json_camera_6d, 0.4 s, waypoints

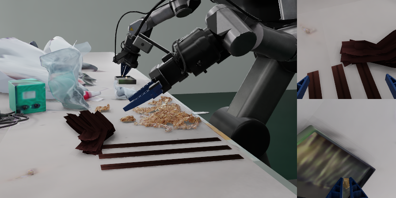R -133 -130 1883, -31 80 52, -77 -53 36, 8. L -40 8 838, -81 57 16, 5 -20 98, 101. Camera 311, 0 -98 -21
{"right": {"position": [-0.133, -0.130, 1.883], "rotation": [-0.564, 0.286, -0.775, -0.767, -0.528, 0.364], "gripper": 0.008}, "left": {"position": [-0.040, 0.008, 0.838], "rotation": [-0.587, -0.799, -0.129, 0.052, -0.197, 0.979], "gripper": 0.101}}

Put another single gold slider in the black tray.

{"right": {"position": [-0.133, -0.129, 1.882], "rotation": [-0.561, 0.273, -0.782, -0.769, -0.521, 0.370], "gripper": 0.001}, "left": {"position": [-0.040, 0.008, 0.838], "rotation": [-0.587, -0.799, -0.129, 0.052, -0.197, 0.979], "gripper": 0.101}}
